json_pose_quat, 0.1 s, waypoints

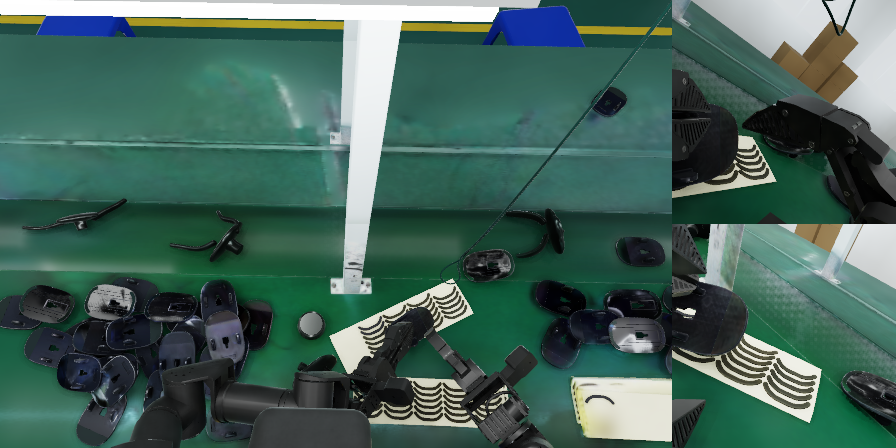R 343 -275 79, 74 37 -56, -26 -60 -76, 108. L 361 -203 97, 81 -50 -31, -55 -46 -70, 6. Camera 57 -32 1223, 45 0 -89, 2 -100 1
{"right": {"position": [0.343, -0.275, 0.079], "rotation": [0.339, -0.832, 0.292, -0.328], "gripper": 0.108}, "left": {"position": [0.361, -0.203, 0.097], "rotation": [0.078, -0.623, 0.515, -0.584], "gripper": 0.006}}

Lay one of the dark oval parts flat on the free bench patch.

{"right": {"position": [0.344, -0.297, 0.085], "rotation": [0.315, -0.800, 0.406, -0.310]}, "left": {"position": [0.354, -0.245, 0.094], "rotation": [0.090, -0.593, 0.525, -0.604], "gripper": 0.000}}
